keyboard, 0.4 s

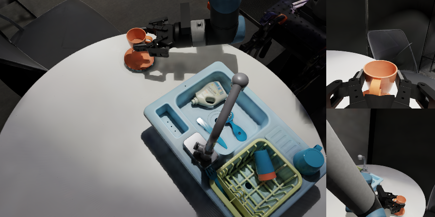R -72 663 574, -99 14 0, 0 0 100, 53. Camera 753, 0 89 46, 100 0 0

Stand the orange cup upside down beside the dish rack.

> d23 r44 s16 k1 x40
